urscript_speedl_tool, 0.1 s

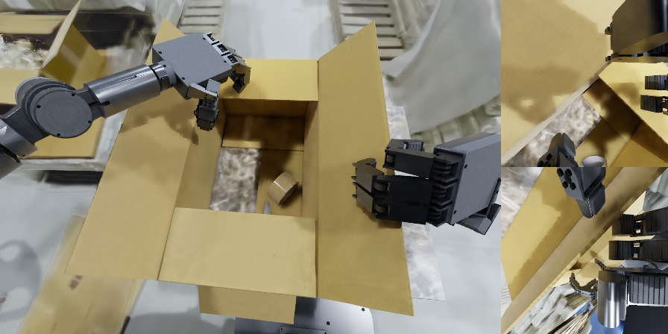R 170 376 131, -60 72 34, 76 65 -3, 20, tips -59 -75 129, -62 -100 124, -37 -113 120, -6 -90 64. L -110 424 349, -17 98 -14, 29 18 94, 114, tips -61 53 145, -87 179 129, -67 208 124, -11 105 33. Camera 723, -6 91 40, 100 7 0

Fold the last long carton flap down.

speedl(in_tool([0.033, -0.089, 0.002, -0.23, 0.03, 0.13]), a=5) # right
rq_move(123) # right
set_thumb([0.003, 0.068, 0.047]) # right
set_index([-0.044, -0.088, 0.055]) # right
set_middle([-0.044, -0.095, 0.052]) # right
set_ring([0.000, 0.000, 0.000]) # right
speedl(in_tool([0.134, -0.123, -0.153, -0.13, -0.37, -0.12]), a=5) # left
rq_move(30) # left
set_thumb([0.000, 0.000, 0.000]) # left
set_index([0.000, 0.000, 0.000]) # left
set_middle([0.000, 0.000, 0.000]) # left
set_ring([0.000, 0.000, 0.000]) # left
